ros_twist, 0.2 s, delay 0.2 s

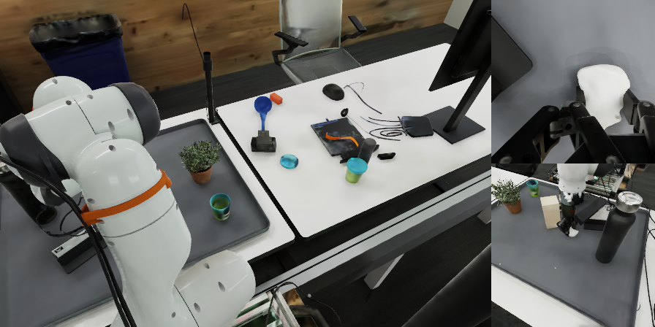R 561 151 16, 0 0 -100, 96 -29 0, 40. Camera -203 -9 892, 61 -30 -73, -44 -90 0

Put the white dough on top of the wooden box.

twist: {linear: {x: 0.000, y: -0.003, z: 0.126}, angular: {x: 0.00, y: 0.00, z: 0.00}}
gripper: {position: 0.000}
